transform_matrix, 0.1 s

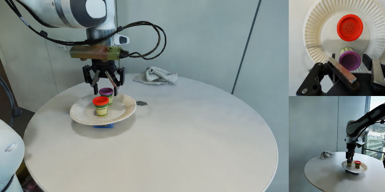R 376 -25 95, 0 0 -100, -29 96 0, 70. Camera -62 -350 346, 84 33 -44, 38 -92 3
matrix: -0.958 -0.288 -0.005 0.376 -0.288 0.958 0.003 -0.025 0.003 0.004 -1.000 0.095; gripper: 0.070

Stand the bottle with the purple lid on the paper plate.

matrix: -0.958 -0.288 -0.005 0.380 -0.288 0.958 -0.005 -0.029 0.006 -0.004 -1.000 0.138; gripper: 0.077
